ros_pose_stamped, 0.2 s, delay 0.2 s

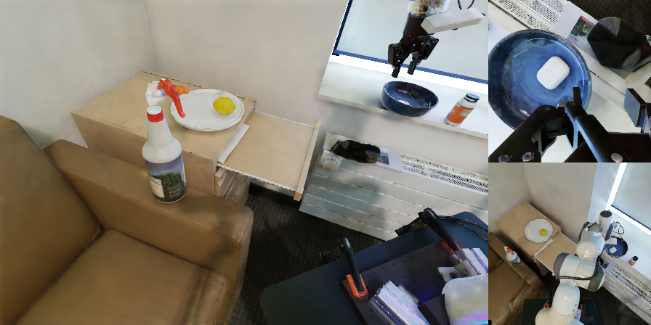R 576 -321 201, -6 -17 -98, 16 97 -18, 50. Camera 62 417 484, 66 -28 -70, -33 -94 7
pose: {position: {x: 0.5760, y: -0.3206, z: 0.2009}, orientation: {x: -0.085, y: -0.992, z: 0.089, w: 0.022}}
gripper: {position: 0.0498}

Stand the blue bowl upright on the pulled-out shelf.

pose: {position: {x: 0.5934, y: -0.3364, z: 0.1953}, orientation: {x: -0.081, y: -0.993, z: 0.086, w: 0.013}}
gripper: {position: 0.0499}
